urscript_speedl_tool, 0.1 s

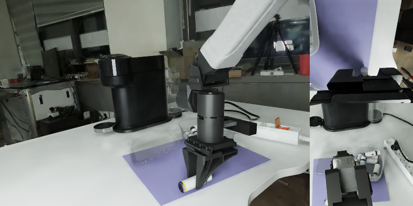R 62 277 409, -7 100 -6, 48 -2 -88, 20. Camera 294, -2 22 97, 100 9 0

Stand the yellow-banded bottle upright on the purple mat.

speedl(in_tool([-0.005, -0.039, -0.053, 0.37, 0.18, -0.30]), a=5)
rq_move(224)
